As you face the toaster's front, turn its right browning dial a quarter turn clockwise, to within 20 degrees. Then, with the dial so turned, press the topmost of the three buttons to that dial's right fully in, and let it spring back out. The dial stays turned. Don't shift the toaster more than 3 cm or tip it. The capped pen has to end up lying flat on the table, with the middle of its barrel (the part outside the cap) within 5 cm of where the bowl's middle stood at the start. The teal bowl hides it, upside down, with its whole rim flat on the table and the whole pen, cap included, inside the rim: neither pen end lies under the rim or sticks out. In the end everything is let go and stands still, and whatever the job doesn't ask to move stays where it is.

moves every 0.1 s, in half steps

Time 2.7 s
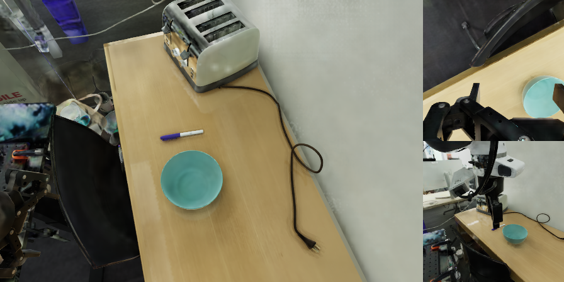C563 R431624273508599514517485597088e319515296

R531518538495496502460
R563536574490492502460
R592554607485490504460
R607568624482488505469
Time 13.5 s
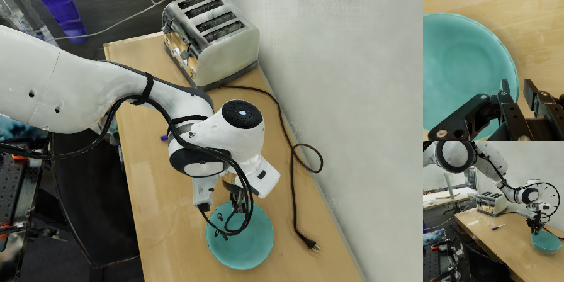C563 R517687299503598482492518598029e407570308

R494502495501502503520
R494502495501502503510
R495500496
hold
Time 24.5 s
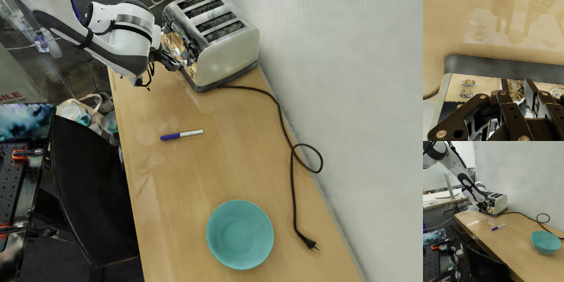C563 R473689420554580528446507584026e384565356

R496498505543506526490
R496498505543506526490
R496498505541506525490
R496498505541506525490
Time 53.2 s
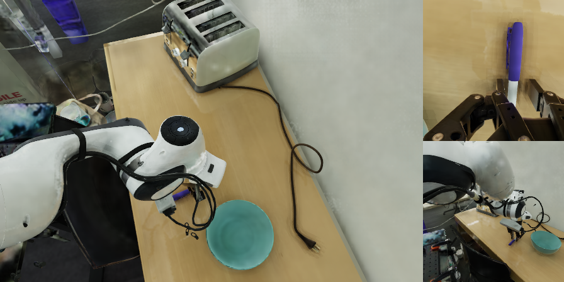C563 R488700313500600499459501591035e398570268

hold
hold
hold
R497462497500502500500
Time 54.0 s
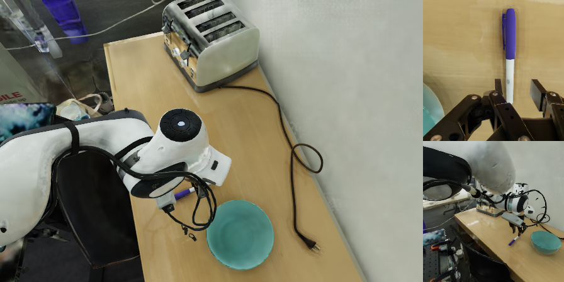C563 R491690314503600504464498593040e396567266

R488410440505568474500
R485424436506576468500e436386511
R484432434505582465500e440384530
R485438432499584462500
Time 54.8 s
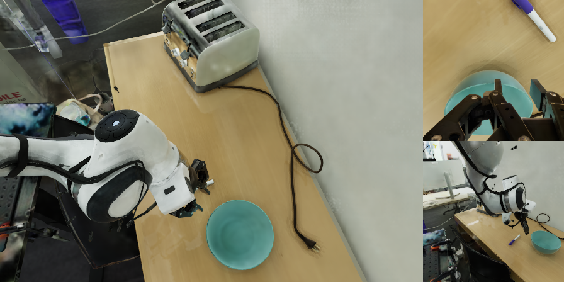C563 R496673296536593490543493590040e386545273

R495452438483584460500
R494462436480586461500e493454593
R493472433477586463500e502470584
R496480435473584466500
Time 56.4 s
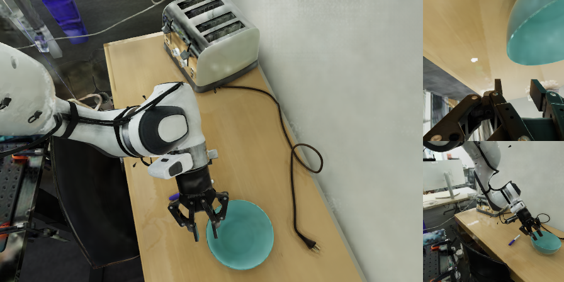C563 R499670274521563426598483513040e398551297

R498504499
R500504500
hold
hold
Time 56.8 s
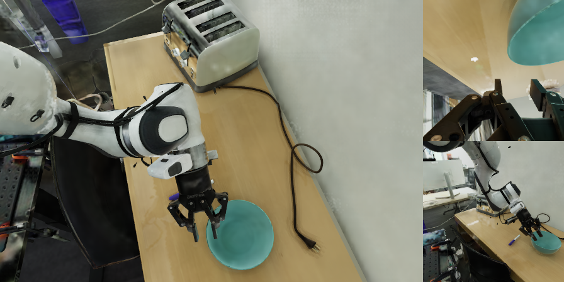C563 R499670274521563425598483512040e398552297

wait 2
R503530497
R505560494
R507556494
R511564494
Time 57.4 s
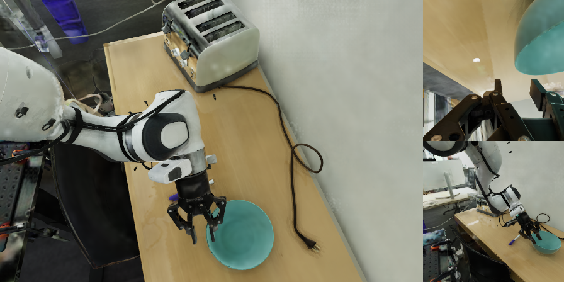C563 R497676273519564425598484511040e400555297

R517562497501498498500
R518554499
R517550501
R517532501
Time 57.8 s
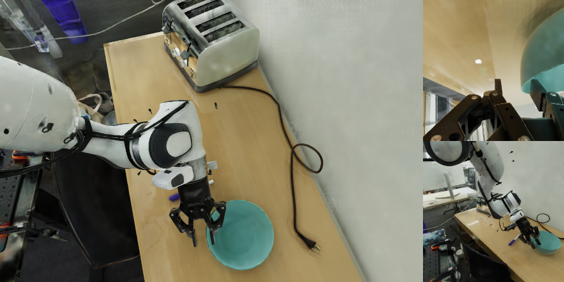C563 R497684273518564425598484510040e403560297

R517518501
R515506500499496497460
R515500500499496497460
R513498501499496497463
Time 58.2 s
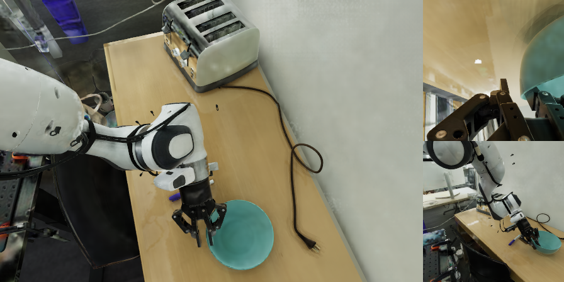C563 R498686273518564425598484510027e404562297

R511498500499496497474
R508500501499496497483
R504502500500498500493
hold
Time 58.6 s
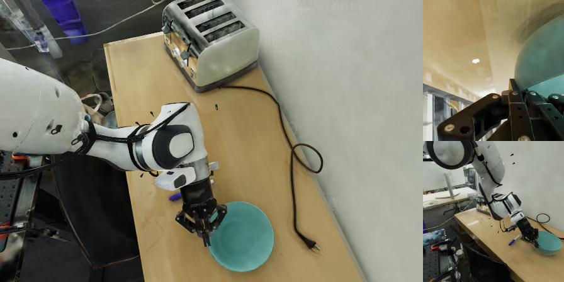C563 R499685273520563425598483512004e404562297

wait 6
R500488500
R500472500
R498458499
R498442499e479458508
R494446499e479458508
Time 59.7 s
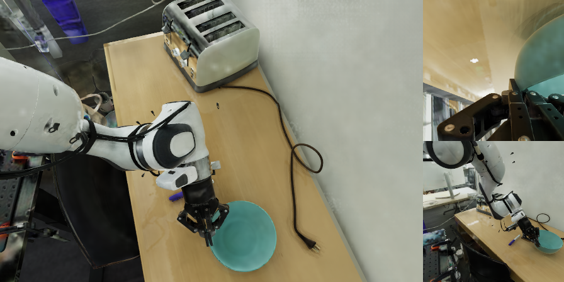C563 R501683273521563425598482512004e404561297

R488456501
R482468501
R479476504
R477480503
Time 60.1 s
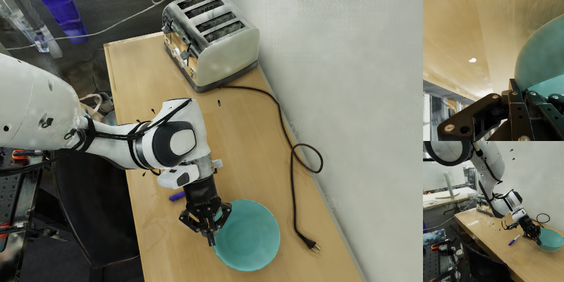C563 R502681273522563425597482513004e403560298

R477480503
R479480502
R485482500
R489488500
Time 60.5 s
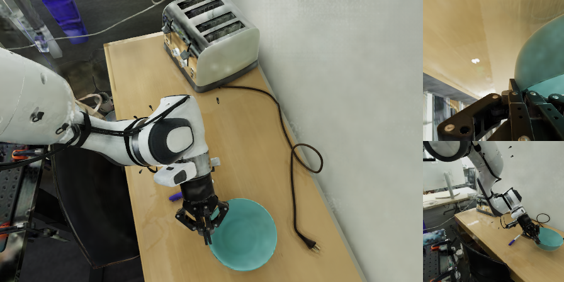C563 R500678273520564425598483512004e402557298

R495496498
hold
R502506501
R504506502
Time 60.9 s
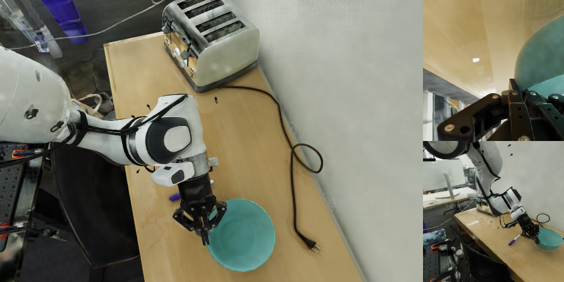C563 R499678273520563425598484512004e401556298

R505504502
R506504501
R506504501
R506504501
R506504501
R506504501
R506504501
R506504501
R504504500
R504504500
R502504501
hold
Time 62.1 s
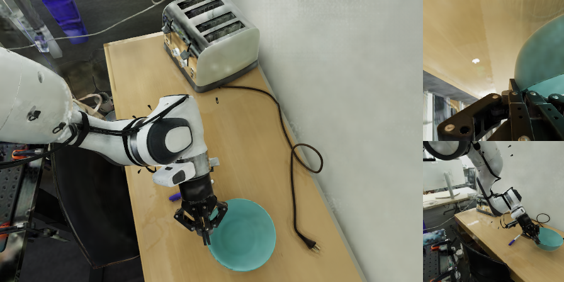C563 R499678273520564425598484512004e401556298

hold
hold
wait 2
R499482506495488506496
R499466513488478512496
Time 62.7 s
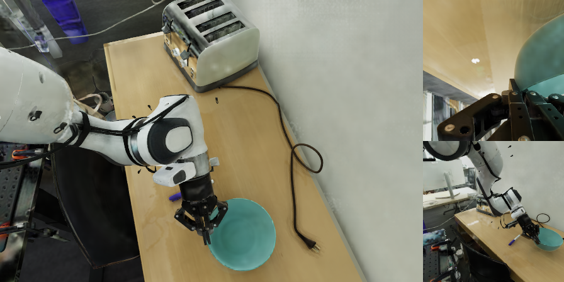C563 R500678273520564425598485514004e401556299

R497454521482466520496
R494442524479458523496
R487436525473452527496
R480432524469450530496
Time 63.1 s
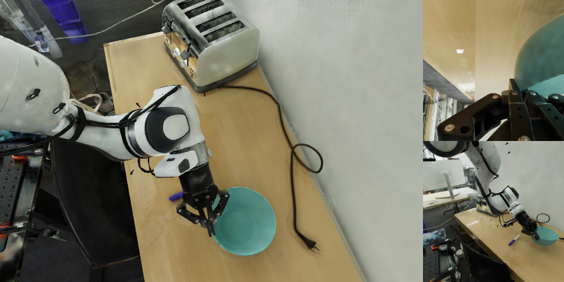C563 R502674278528560425594499533004e400554301

R478430525466446533496
R475430526462444536496
R473430525458444536496
R473432525456444535496
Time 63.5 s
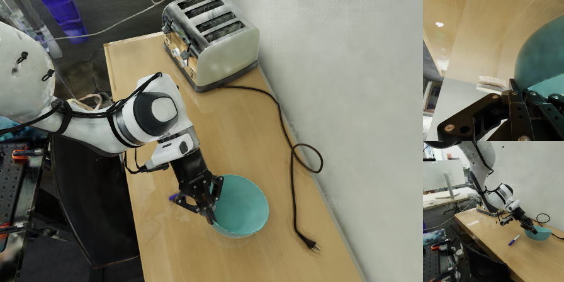C563 R502668283537554425582518554004e397549303

R473434525454446534496
R474436523452446533496
R474438523450446533496
R474440523450448533496
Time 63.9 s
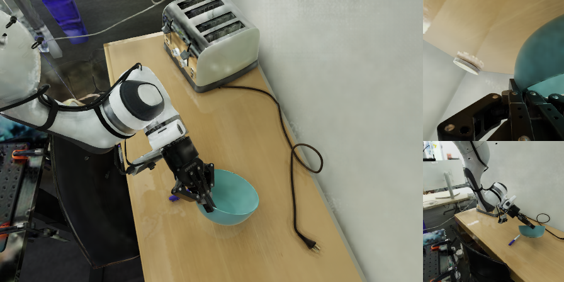C563 R501662289549546426560544567004e394545306

R474442523449448532496
R475442526447450531496
R475446526443450529496
R476450529444450527496
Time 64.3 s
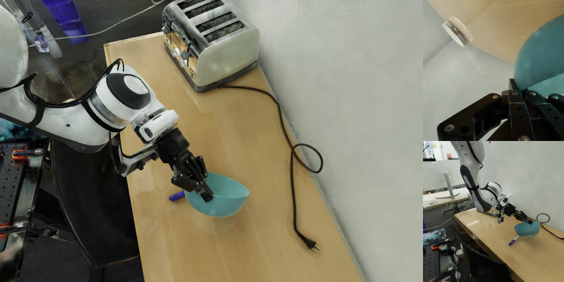C563 R501657294561537430530570564004e391541309

R476454529442452527496
R476456529440452526496
R478458530439454523496
R477460531437454522496
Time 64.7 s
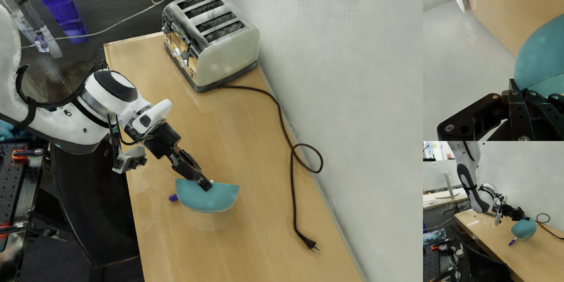C563 R500654300572528437506589546004e389539312

R478462534438456521496
R478464534436458520496
R479470537435458517496e476482529
R479474537434460514496
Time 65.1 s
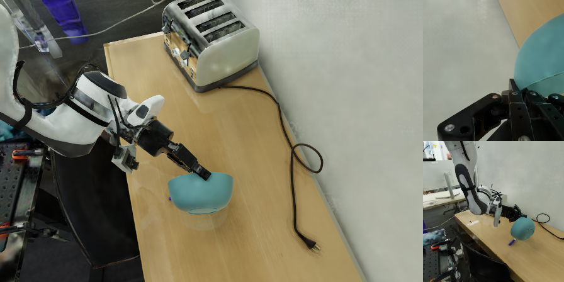C563 R499652306582519446488598516004e387539315

R478486539433460512496
R480498539433462512496
R482516540434464510496
R485532539435466508496
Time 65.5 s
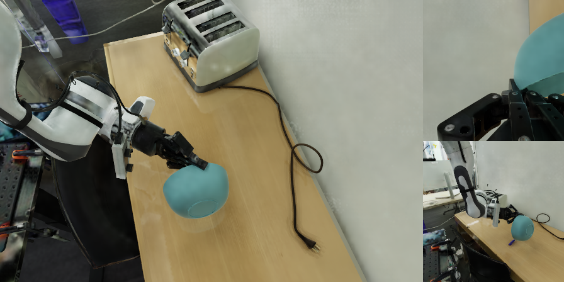C563 R498653312590509457482596481004e388540320

R487544538438468505496
R488550536442470503496
R492550533447474500496
R492548532452476498496
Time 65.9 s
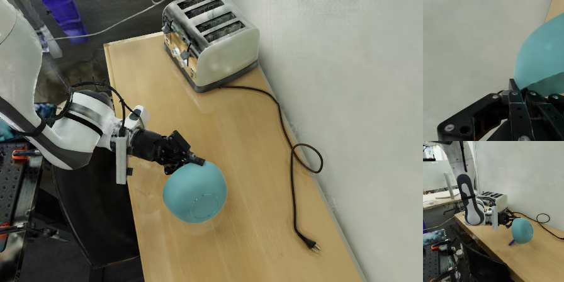C563 R496660316595501467483586453004e392547325

R496544529459480499496
R500540529463482499496
R504526521475486498496
R504512515486490498496e505522524
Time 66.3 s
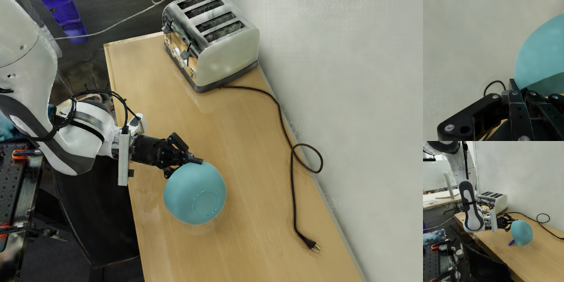C563 R495666319596496474486577438004e395553329

R504502511493492497496e502510516
R503496508497494497496
R501494507499494497496
R500496504
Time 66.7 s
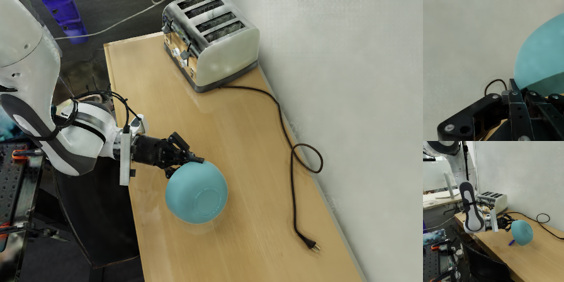C563 R496667320597495475487576436004e395555331

hold
hold
hold
R496500500
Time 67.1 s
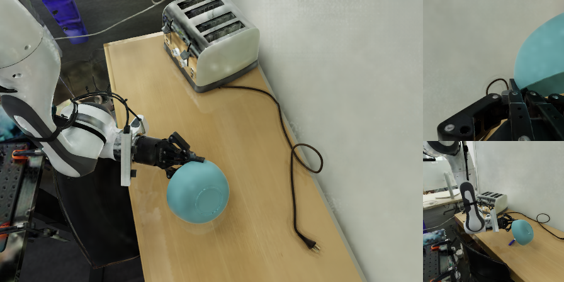C563 R496666320597494477489575435004e395555331

R496500500
R496500498
R496498498
hold
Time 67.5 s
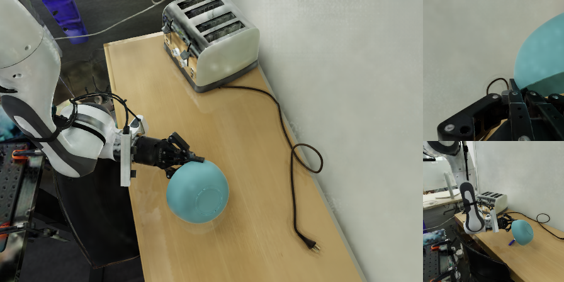C563 R496667320597494477489576436004e396555331

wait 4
R500506500
R500514500
R500522500
R500528500
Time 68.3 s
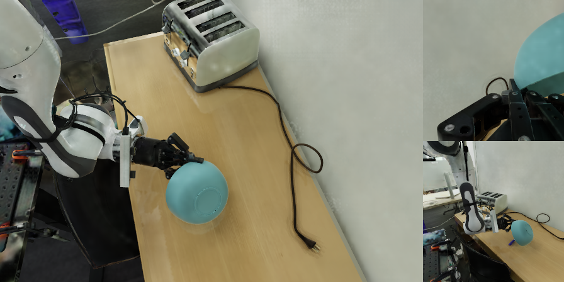C563 R495667320597495477489576436004e396555331

R502526501
R504520502e507520514
R504518506495508502514e503518519
R505518509489514506505
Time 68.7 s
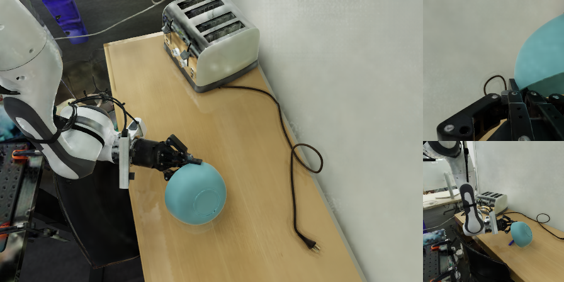C563 R494669320597495477489575435010e396557332

R503522512483522510509
R502526514479528513500
R501534518477532518511
R500540520476534520507
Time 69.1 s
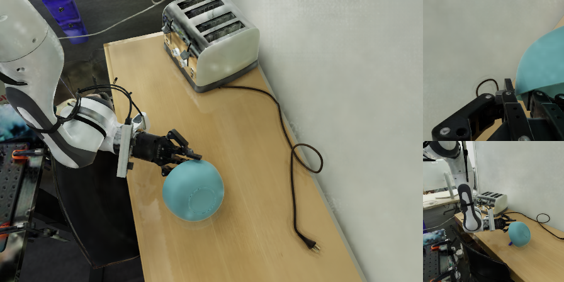C563 R494670322595495468480568429019e395558336

R501544518474536523512
R501548518473538525507
R502552516474540530513
R502554516474540530508
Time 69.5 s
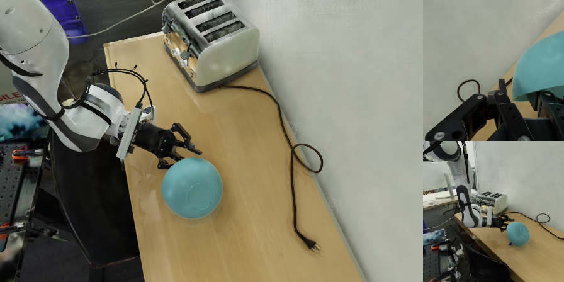C563 R493672325589498454462555425034e395561339

R503558517475540532514
R504562515476540535508
R502568516477542536514
R502570516476542533508
